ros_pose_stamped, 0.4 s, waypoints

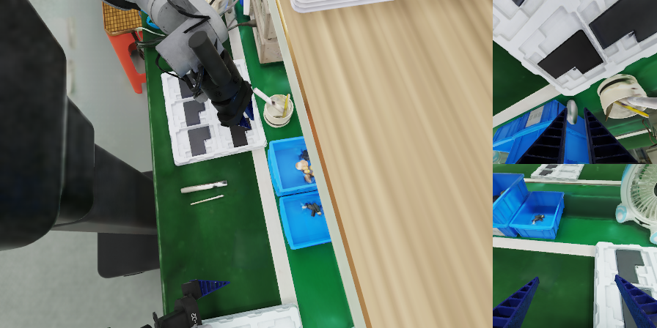R 243 -332 139, 82 11 -56, 14 -99 0, 103. L 358 104 87, 30 -15 -94, 55 83 4, 25. Camera 295 -197 707, 5 28 -96, 98 -18 0
right_pose: {position: {x: 0.2433, y: -0.3317, z: 0.1386}, orientation: {x: -0.881, y: -0.061, z: -0.468, w: 0.032}}
right_gripper: {position: 0.1034}
left_pose: {position: {x: 0.3578, y: 0.1042, z: 0.0870}, orientation: {x: 0.288, y: 0.942, z: -0.029, w: 0.169}}
left_gripper: {position: 0.0247}

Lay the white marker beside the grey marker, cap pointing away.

right_pose: {position: {x: 0.2434, y: -0.3315, z: 0.1386}, orientation: {x: -0.881, y: -0.062, z: -0.468, w: 0.032}}
left_pose: {position: {x: 0.4201, y: 0.1823, z: 0.0957}, orientation: {x: 0.272, y: 0.927, z: -0.024, w: 0.259}}
left_gripper: {position: 0.0252}
